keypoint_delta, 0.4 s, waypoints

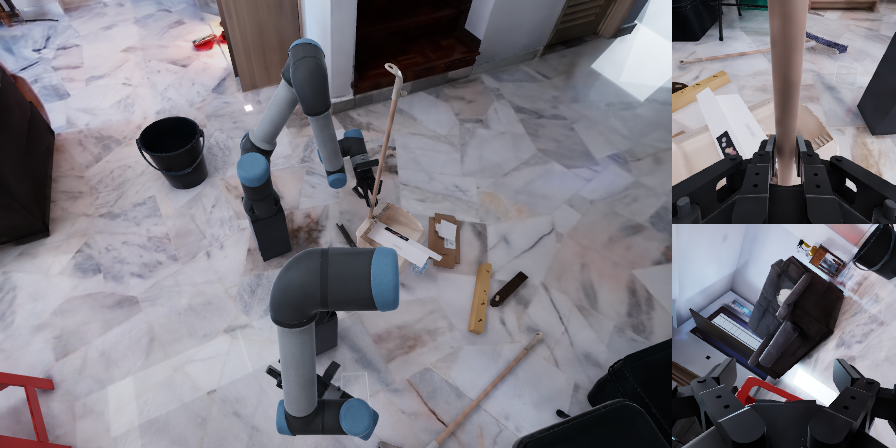R -166 1021 279, -86 -9 50, 21 83 51, 85. L 147 1113 939, 27 56 -78, -94 -3 -35, 17. Camera 1451, 0 80 60, 100 0 0

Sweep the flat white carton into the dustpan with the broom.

R500500500499496497501503502 L399398628593492536554489537
